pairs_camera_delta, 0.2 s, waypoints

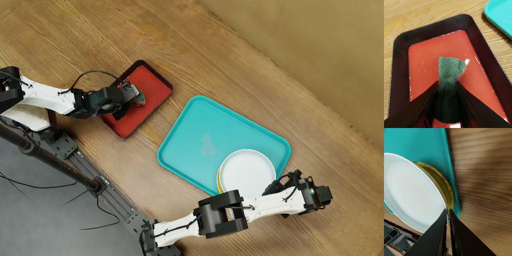R 246 218 1217, -23 8 97, 69 72 10, 3. L -220 -98 1356, 51 -19 84, 55 83 -14, 31. Camera 1301, 0 -31 -95

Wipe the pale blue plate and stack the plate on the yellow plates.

R: position x=-7 y=+12 z=+22 rotation rx=-1.0 ry=-2.6 rz=+1.9 grip=-3 | L: position x=-6 y=+4 z=+16 rotation rx=+0.1 ry=-2.0 rz=+0.7 grip=-31
